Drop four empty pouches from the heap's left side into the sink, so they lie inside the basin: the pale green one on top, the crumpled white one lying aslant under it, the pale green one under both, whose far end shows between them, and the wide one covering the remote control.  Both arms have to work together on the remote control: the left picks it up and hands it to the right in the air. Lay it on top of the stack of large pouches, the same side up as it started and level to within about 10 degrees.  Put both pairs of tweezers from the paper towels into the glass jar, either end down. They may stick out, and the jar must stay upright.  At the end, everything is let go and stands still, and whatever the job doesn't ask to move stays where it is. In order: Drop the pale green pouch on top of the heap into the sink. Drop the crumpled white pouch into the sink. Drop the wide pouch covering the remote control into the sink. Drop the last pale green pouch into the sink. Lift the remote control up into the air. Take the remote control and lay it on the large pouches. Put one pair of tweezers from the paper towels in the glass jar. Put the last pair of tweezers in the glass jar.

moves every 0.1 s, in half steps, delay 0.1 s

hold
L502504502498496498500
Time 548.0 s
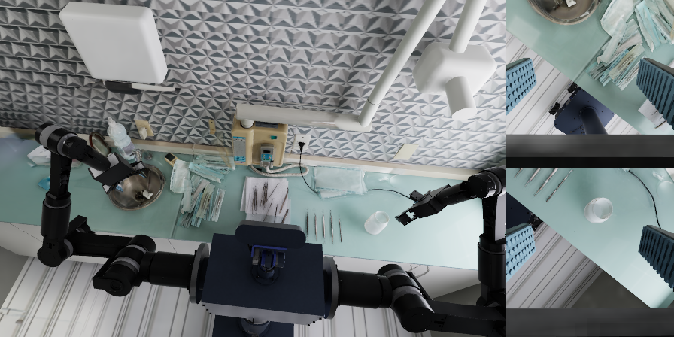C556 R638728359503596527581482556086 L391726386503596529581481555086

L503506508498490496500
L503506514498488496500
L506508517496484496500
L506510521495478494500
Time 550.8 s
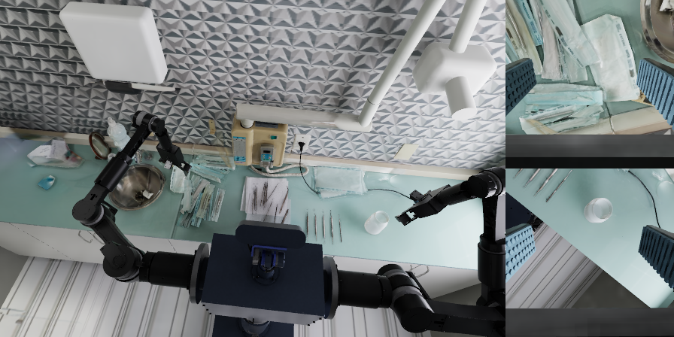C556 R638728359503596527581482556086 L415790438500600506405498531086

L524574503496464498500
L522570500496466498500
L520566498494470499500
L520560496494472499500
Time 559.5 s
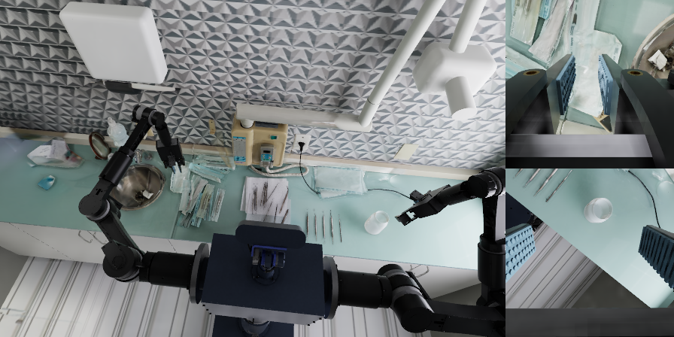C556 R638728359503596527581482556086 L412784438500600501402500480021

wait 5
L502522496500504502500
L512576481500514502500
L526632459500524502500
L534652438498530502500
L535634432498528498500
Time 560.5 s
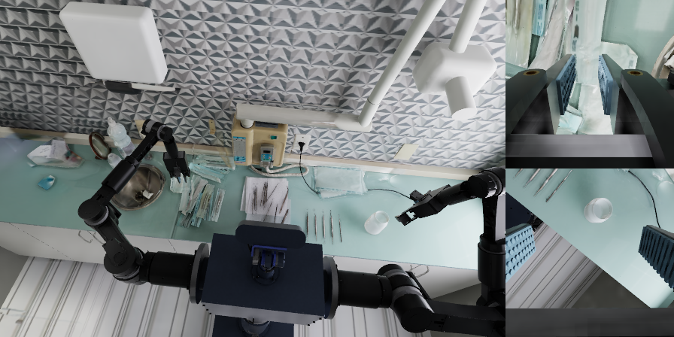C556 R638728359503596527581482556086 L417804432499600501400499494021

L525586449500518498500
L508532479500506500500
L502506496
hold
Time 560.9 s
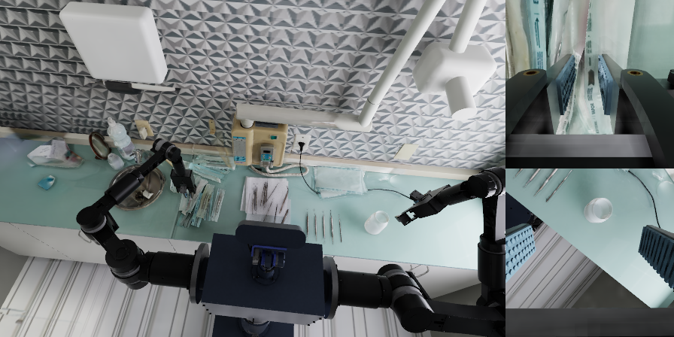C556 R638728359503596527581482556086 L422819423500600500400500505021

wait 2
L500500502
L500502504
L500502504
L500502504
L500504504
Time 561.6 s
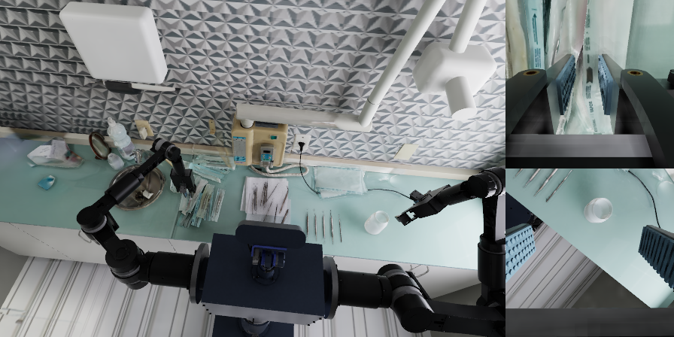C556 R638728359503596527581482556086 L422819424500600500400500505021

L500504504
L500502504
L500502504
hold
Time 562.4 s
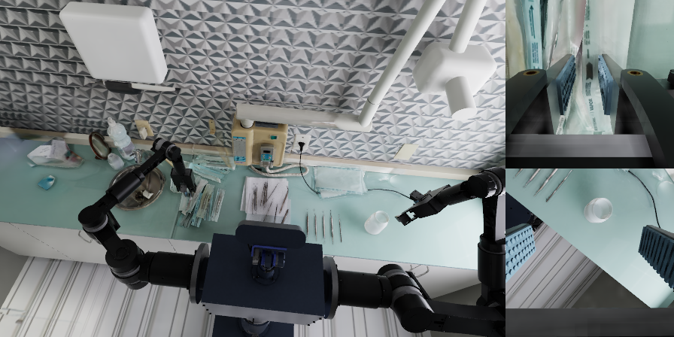C556 R638728359503596527581482556086 L422820425500600500400500505021

L500506500
L500504500
L500504500
L500504500
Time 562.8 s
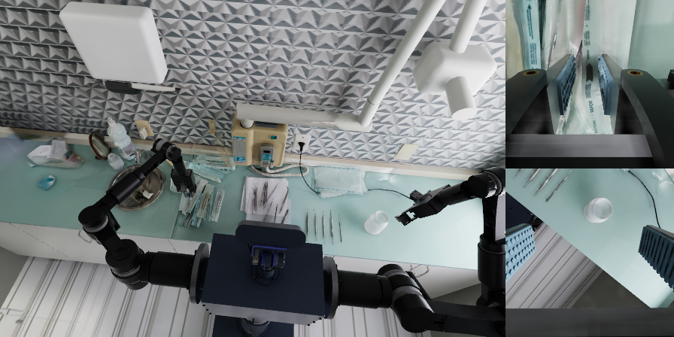C556 R638728359503596527581482556086 L422821425500600500400500505021

L500506500
L500506500
L500504500
L500504500
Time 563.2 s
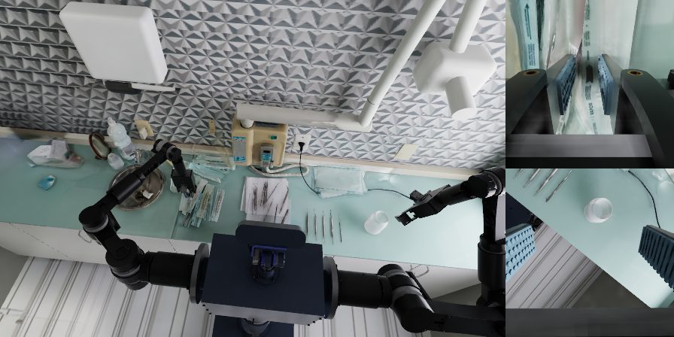C556 R638728359503596527581482556086 L422822425500600500400500505021

L500506500
L500506500
L500500500
L500500500
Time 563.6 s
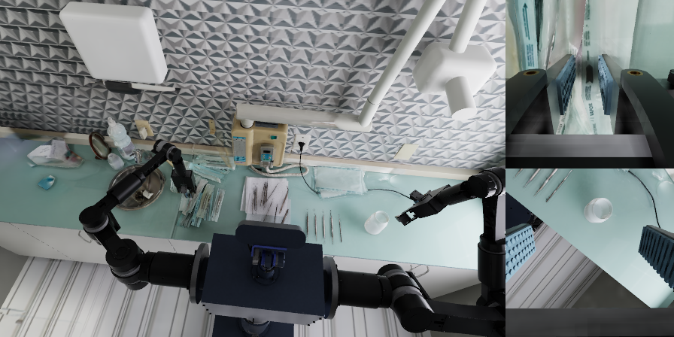C556 R638728359503596527581482556086 L422823425500600500400500505021

L500500500
L500496500
L500496500
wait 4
L500500500500500500486
L500500500500500500486
L500502500500500500492
hold
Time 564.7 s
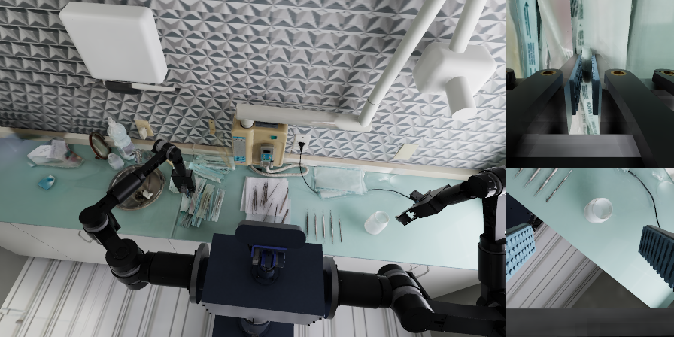C556 R638728359503596527581482556086 L422823425500600501400500505008

hold
hold
L494454503
L488410503
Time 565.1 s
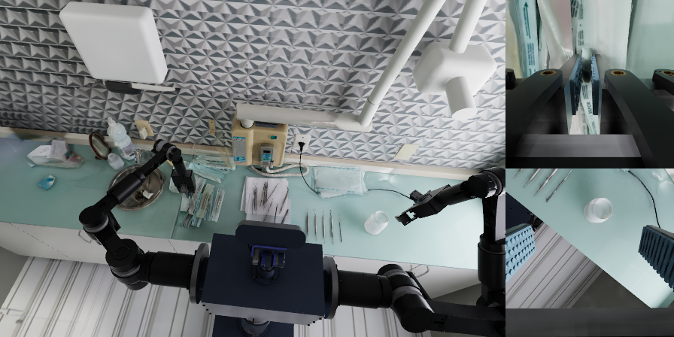C556 R638728359503596527581482556086 L421819425499600500400499505008

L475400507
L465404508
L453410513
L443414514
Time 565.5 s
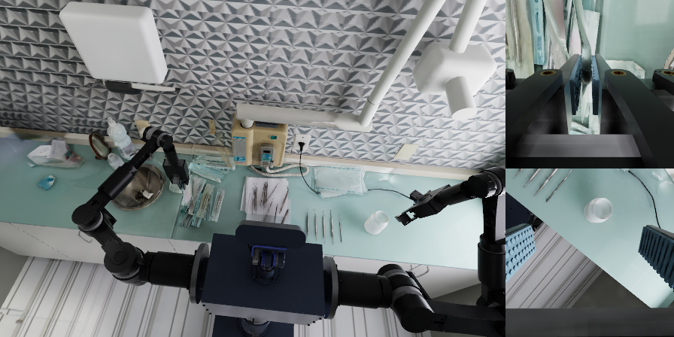C556 R638728359503596527581482556086 L416801426500600500400500506007

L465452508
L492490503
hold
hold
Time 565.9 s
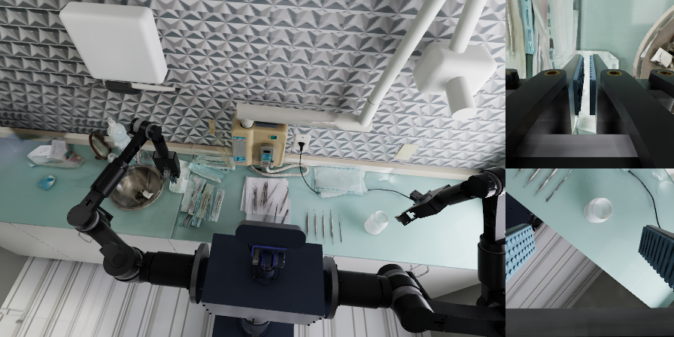C556 R638728359503596527581482556086 L409792428499600501400499504005

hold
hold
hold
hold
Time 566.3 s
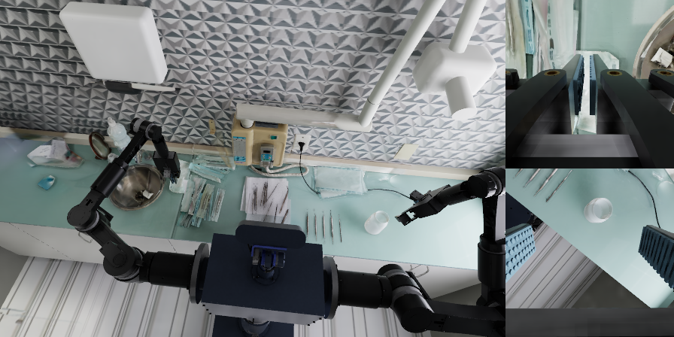C556 R638728359503596527581482556086 L409792428500600501400500504005

hold
hold
hold
hold
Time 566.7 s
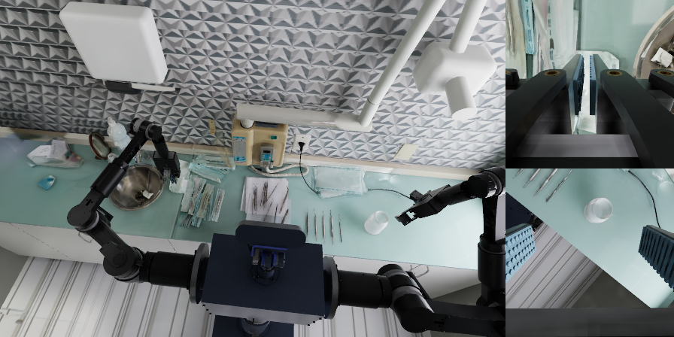C556 R638728359503596527581482556086 L409792428500600501400500504005

hold
hold
hold
hold
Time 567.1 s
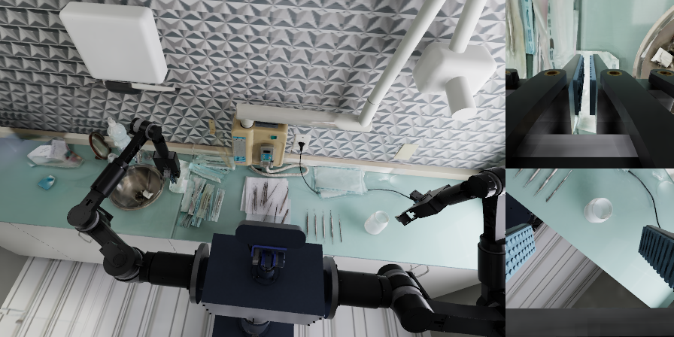C556 R638728359503596527581482556086 L409792428500600501400500504005

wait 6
L500500500500500500518
L500500500500500500518
L500500500500500500513
hold
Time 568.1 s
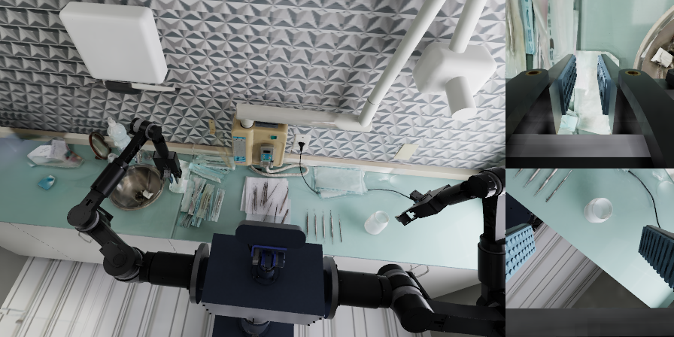C556 R638728359503596527581482556086 L409792428500600501400500504020

hold
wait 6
L507536491
L526612463500502502500
L545658433500504500500
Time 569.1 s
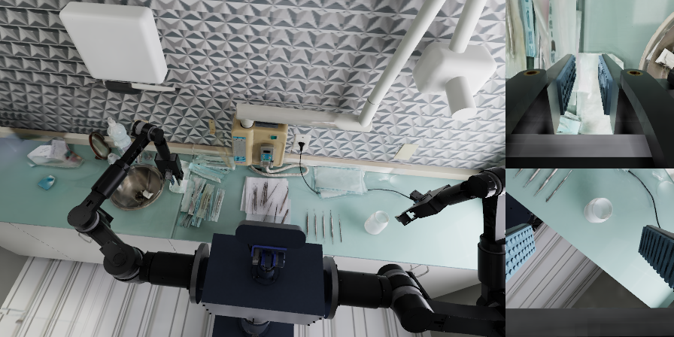C556 R638728359503596527581482556086 L411799426500600501400500505021

L540624436
L515552468
L501510494
hold
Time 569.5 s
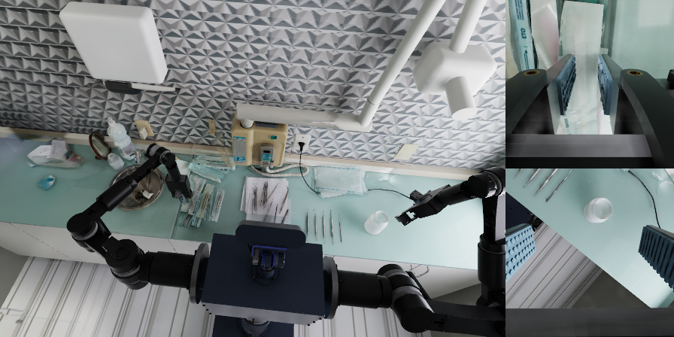C556 R638728359503596527581482556086 L418819416500600500400500507021

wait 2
L500502502
L498502504
L498502504
L500502504500502500500
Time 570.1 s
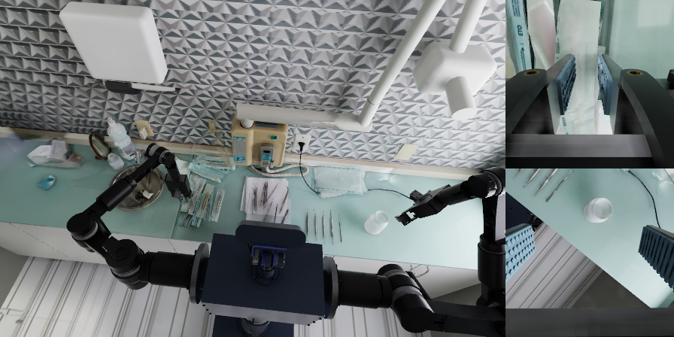C556 R638728359503596527581482556086 L417819417500600500400500506021

L500502504
L498502504
L498502504
L498504504500502500500
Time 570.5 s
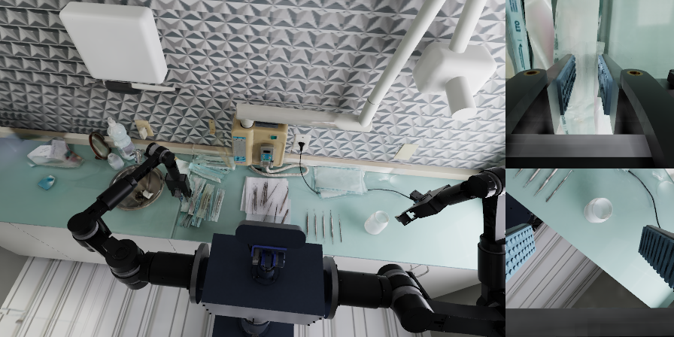C556 R638728359503596527581482556086 L417819418500600501400500507021

L498504504
L500502504
L500504502
L500504500
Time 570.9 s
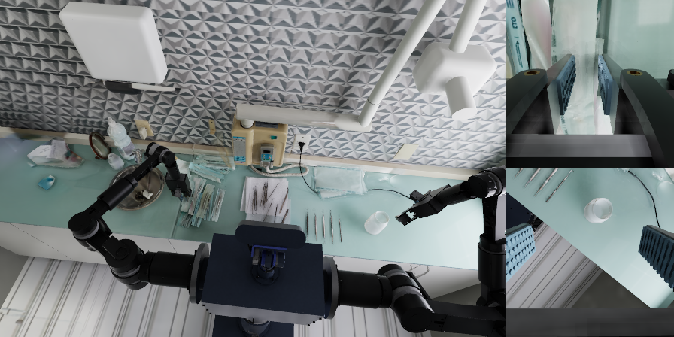C556 R638728359503596527581482556086 L417820419500600501400500508021

L500504500
L500506502
L500506502
L500504500
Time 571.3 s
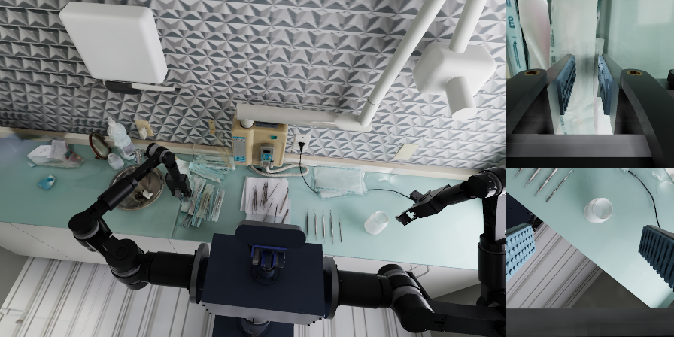C556 R638728359503596527581482556086 L417821419500600501400500508021

L500504500
L500506500
L500506500
L500506500
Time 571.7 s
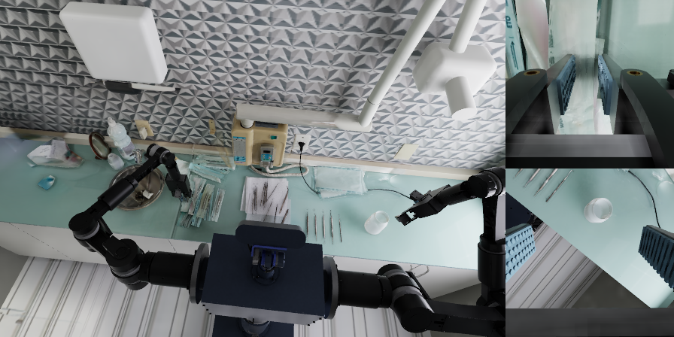C556 R638728359503596527581482556086 L417822419500600501400500508021

L500506500
L500504500
L500500500
hold
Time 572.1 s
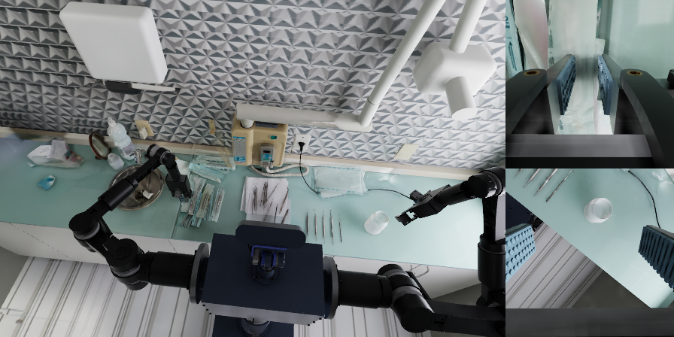C556 R638728359503596527581482556086 L417823419500600501400500508021

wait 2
L500502500
hold
L500500500500500500487
L502500500500500500487
L500500502500500500492
hold
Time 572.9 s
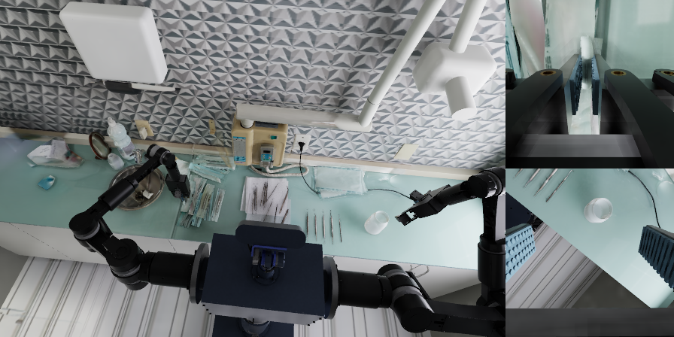C556 R638728359503596527581482556086 L416823419500600501400499508008

hold
hold
hold
hold
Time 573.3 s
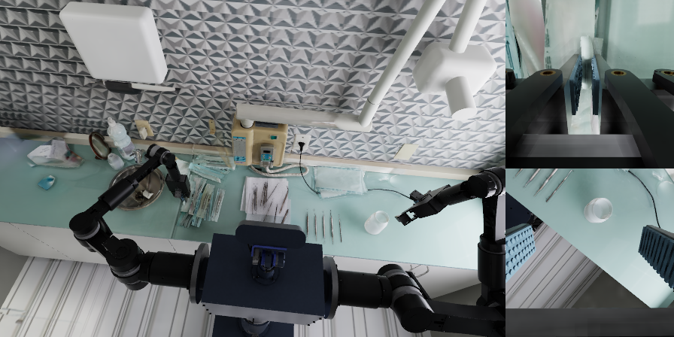C556 R638728359503596527581482556086 L416823419500600501400500508008

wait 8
L500494500
L500488500
L498482500
L494478499
L486478499
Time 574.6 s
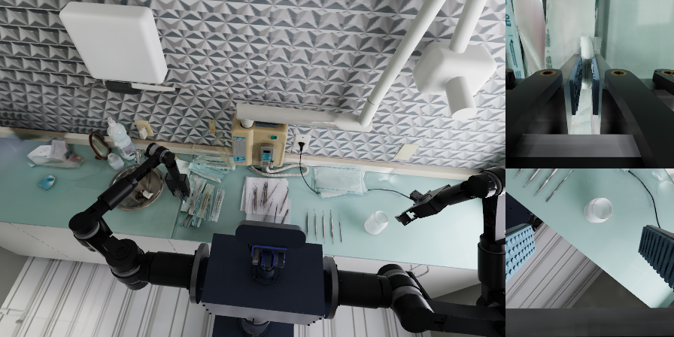C556 R638728359503596527581482556086 L416820419500600500400500508008

L482478500
L488486501
L496496500
hold
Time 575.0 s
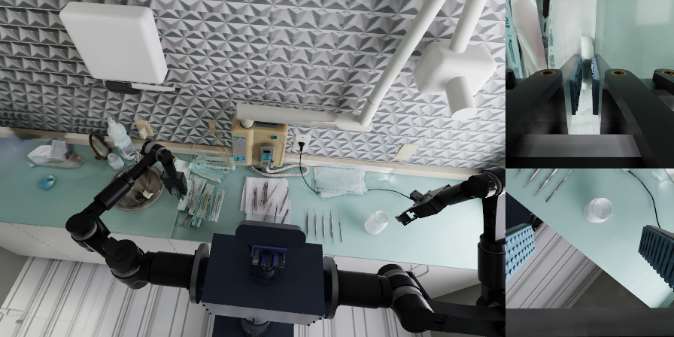C556 R638728359503596527581482556086 L413817419500600500400500508008

hold
hold
hold
hold
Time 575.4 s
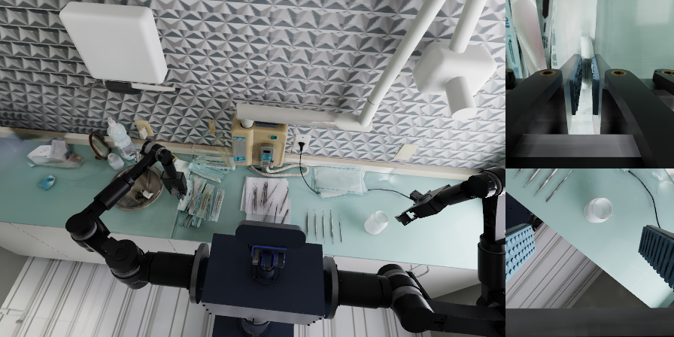C556 R638728359503596527581482556086 L413817419500600500400500508008

hold
hold
hold
hold
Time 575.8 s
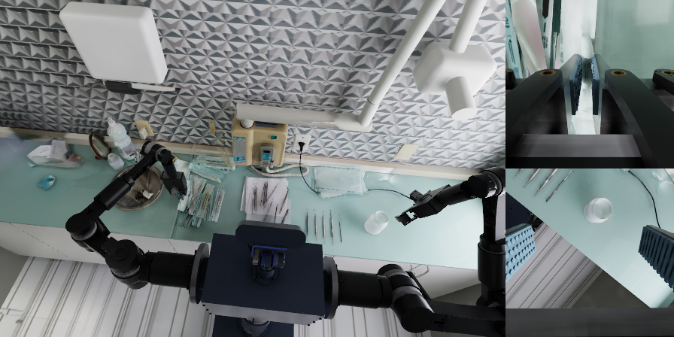C556 R638728359503596527581482556086 L413817419500600500400500508008

L490500505
L464498520
L431496537500502500500
L400494549500502502500
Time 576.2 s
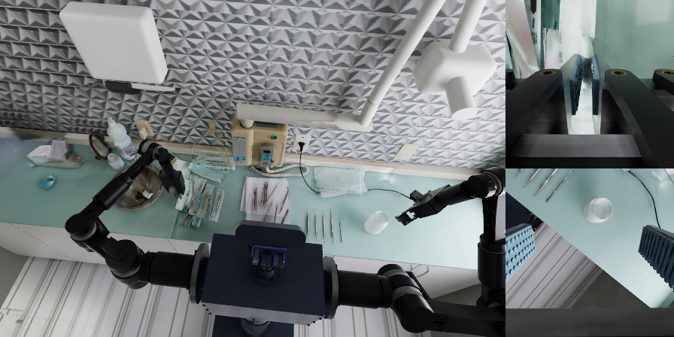C556 R638728359503596527581482556086 L408817422500600500400500510008

L376492549498502502500
L360488545
L351488536500500500500
L354486523
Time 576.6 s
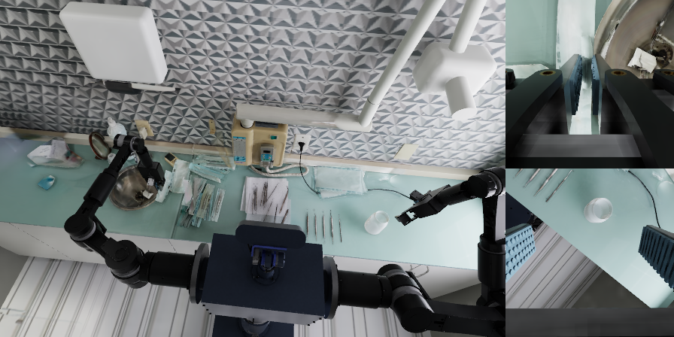C556 R638728359503596527581482556086 L380815432499600500401499513008

L365486512500500498500
L386488502
L413490497502500500500
L449494497
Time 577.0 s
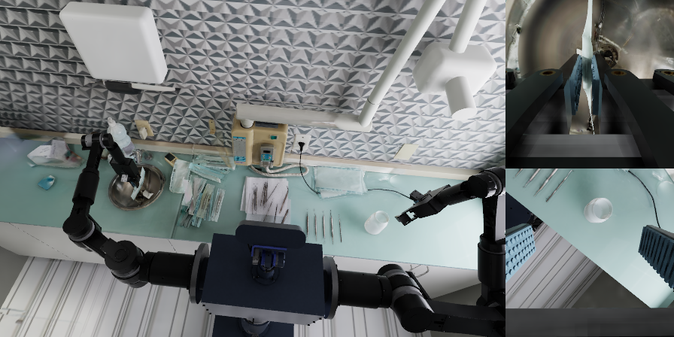C556 R638728359503596527581482556086 L353812434499600500401499514008

L482498498
hold
hold
hold
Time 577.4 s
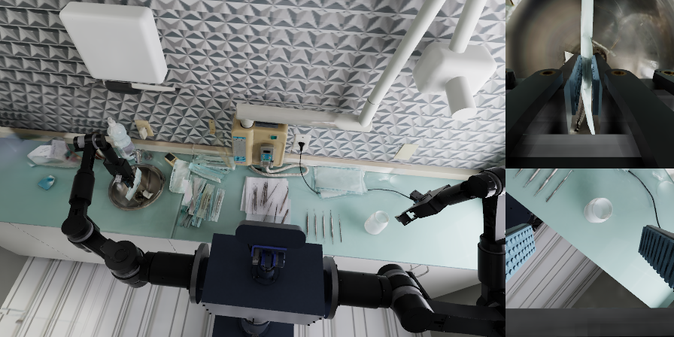C556 R638728359503596527581482556086 L348811433499600500401499513008

hold
hold
hold
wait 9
L500500500500500500515
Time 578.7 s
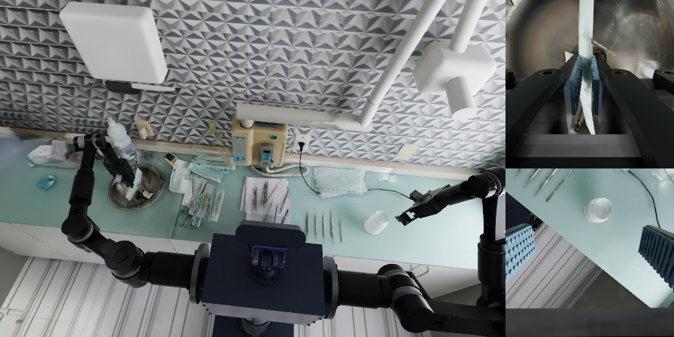C556 R638728359503596527581482556086 L348811433499600500401499513008

L500500500500500500515
L500500500500500500511
hold
hold
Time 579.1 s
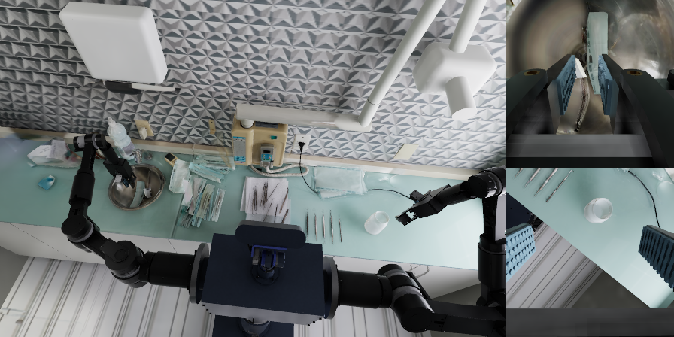C556 R638728359503596527581482556086 L348811433499600500401499513021

hold
hold
hold
hold
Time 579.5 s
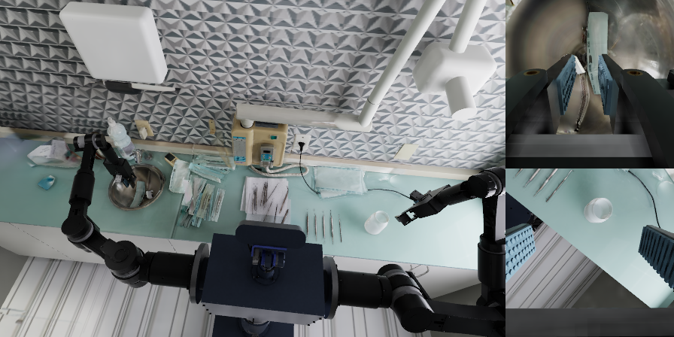C556 R638728359503596527581482556086 L348811433499600500401499513021

hold
hold
L510502503
L541506510
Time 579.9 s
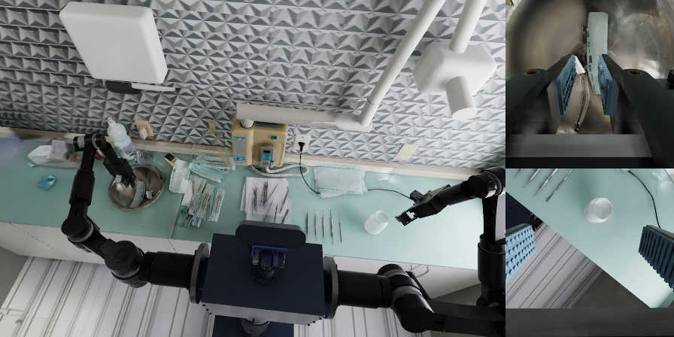C556 R638728359503596527581482556086 L348811433499600500401499513021

L580510518498498500500
L615514520498498502500
L643516517500498502500
L662518509
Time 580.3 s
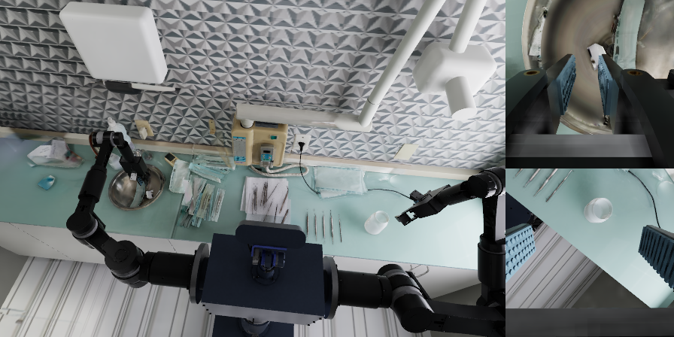C556 R638728359503596527581482556086 L368813437499600500401499510021

L671518498500500500500
L673516484500498500500
L666516473
L649514464500500498500
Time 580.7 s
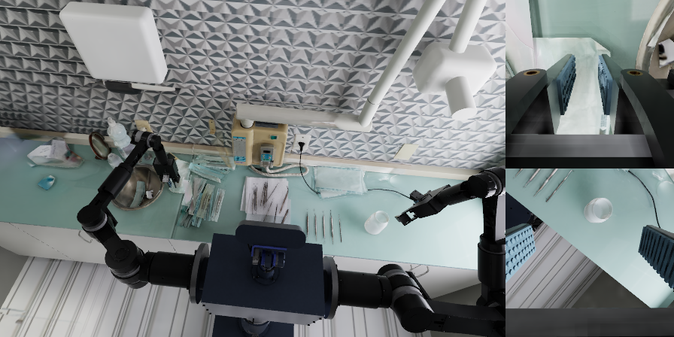C556 R638728359503596527581482556086 L405817436499600500400499507021

L623510463
L591506468500500500500
L554504480
L519502492
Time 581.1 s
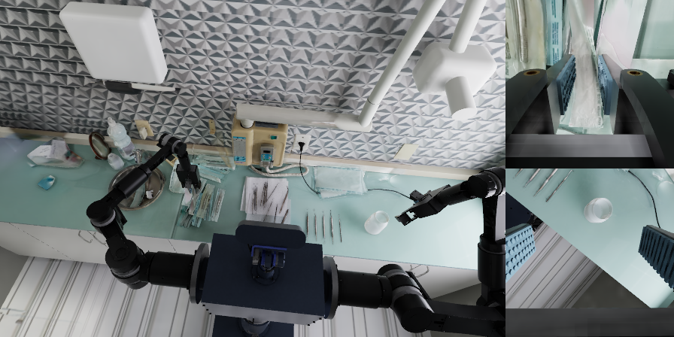C556 R638728359503596527581482556086 L429819429500600500400500506021

hold
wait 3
L500502500
L500504500
L498504502
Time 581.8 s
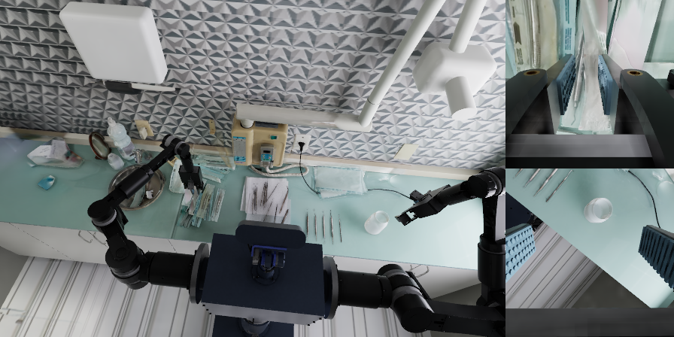C556 R638728359503596527581482556086 L431819428500600500400500507021

L498504500
hold
L500504500
L500504500
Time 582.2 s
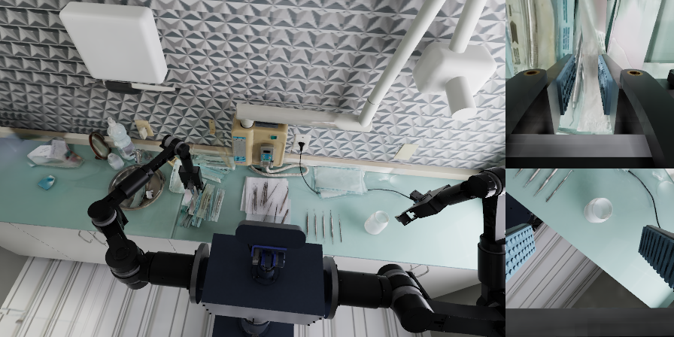C556 R638728359503596527581482556086 L430820428500600500400500507021

L500504500
L500506500
L502506500
L500504500
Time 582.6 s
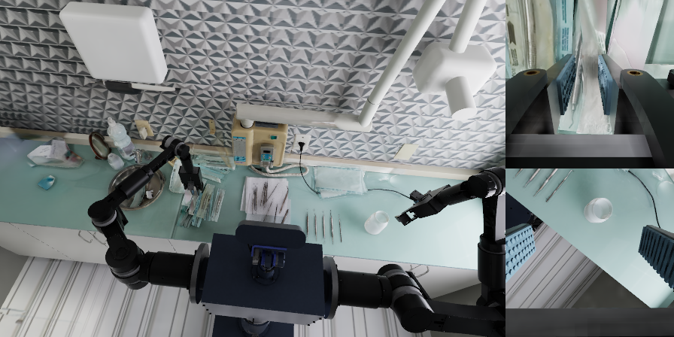C556 R638728359503596527581482556086 L430821428500600500400500507021

L500504500
L500506500
L500506500
L500504500
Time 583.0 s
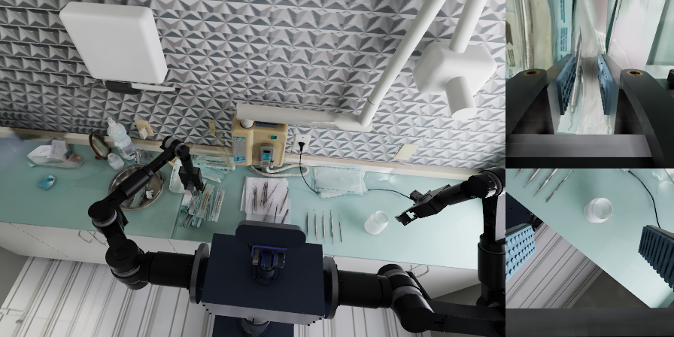C556 R638728359503596527581482556086 L430822428500600500400500507021

L500504500
L500504500
L500504500
L500506500
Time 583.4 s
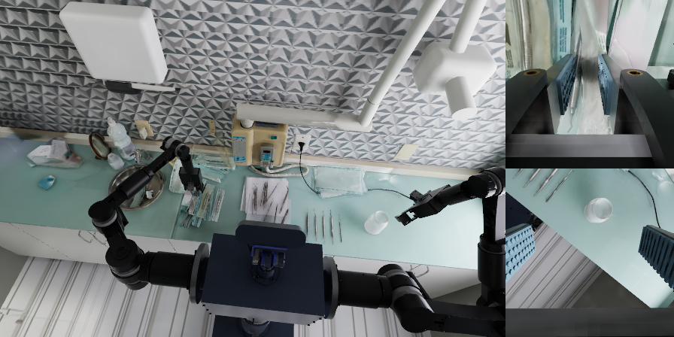C556 R638728359503596527581482556086 L430823428500600500400500507021

L500506500
L500500500
L500500500
L500500500
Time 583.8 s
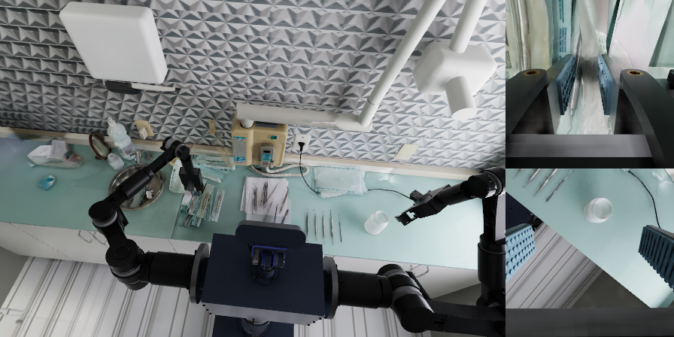C556 R638728359503596527581482556086 L430823428500600500400500507021

L500496500
L500496500
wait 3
L500502500500500500487
L500500500500500500487
L500498502502500500492
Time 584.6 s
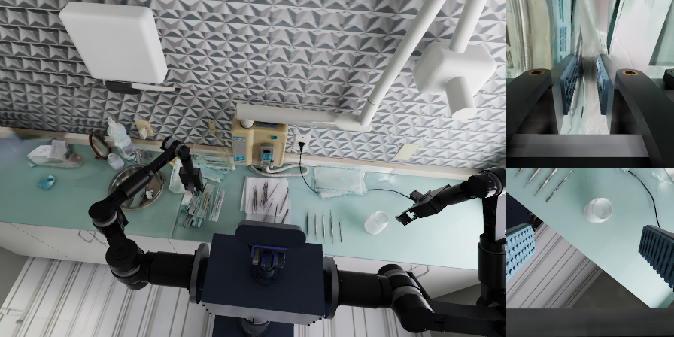C556 R638728359503596527581482556086 L430823428500600500400500507013

hold
hold
hold
L500492500
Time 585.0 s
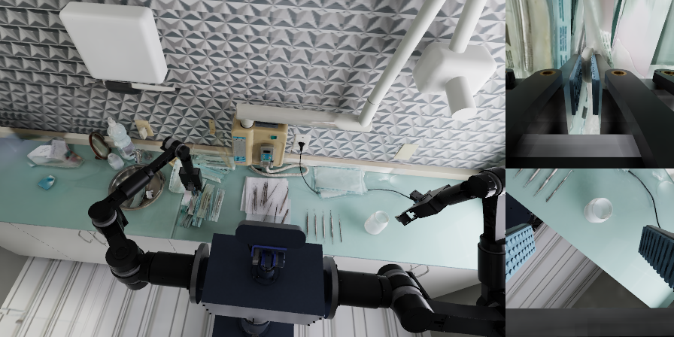C556 R638728359503596527581482556086 L430823428500600501400500507009

L500486500
L496478500
L494472501
L488470503
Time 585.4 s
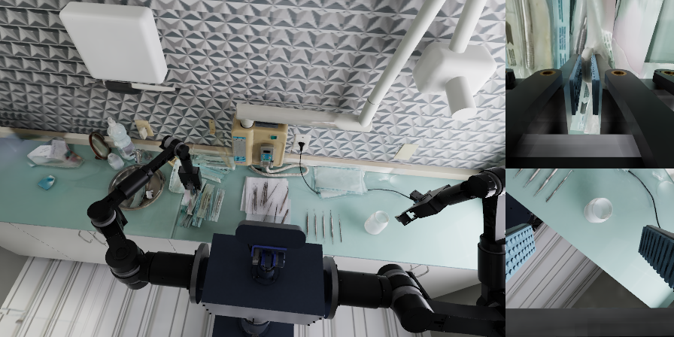C556 R638728359503596527581482556086 L429820428499600501400499507009

L482468504
L488482503
L496496500
hold
